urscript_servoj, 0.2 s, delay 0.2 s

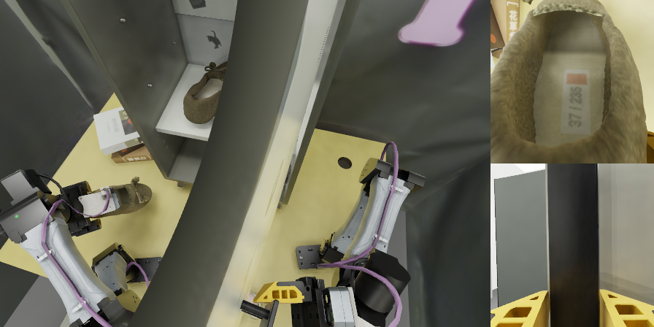R joints 149 59 48 54 54 -38, -152 -62 482, 5 91 41, 100 -6 0, 29. L joints 37 43 59 -83 16 110, 138 355 215, 47 0 -88, -86 -24 -45, 73. Camera -153 -39 889, 50 -3 -86, -7 -100 0
servoj([2.5971, 1.0226, 0.8372, 0.9504, 0.9349, -0.6603]) # right
rq_move(174) # right
servoj([0.6432, 0.7532, 1.0295, -1.4485, 0.2849, 1.9119]) # left
rq_move(56) # left

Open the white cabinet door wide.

servoj([2.6915, 0.9554, 0.8099, 0.9518, 0.9498, -0.7155]) # right
rq_move(255) # right
rq_move(168) # left
